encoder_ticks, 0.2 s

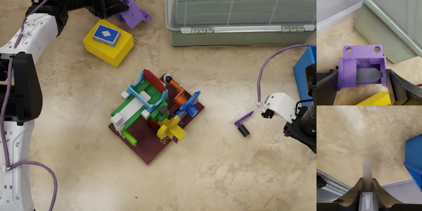R joints -5 84 53 -60 4 -62, 207 -358 77, -5 -7 -100, 85 -52 0, 16. L joints -4 152 124 6 57 -11, 620 122 91, 45 -86 -23, -71 -50 50, 78. Camera 1 1 849, 38 1 -93, 0 -100 -1
1995,3000,2649,1366,2094,1342,16,2005,3776,3455,2112,2693,1918,78

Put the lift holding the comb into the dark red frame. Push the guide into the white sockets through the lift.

1996,3002,2651,1361,2106,1344,0,2006,3762,3452,2120,2700,1921,37
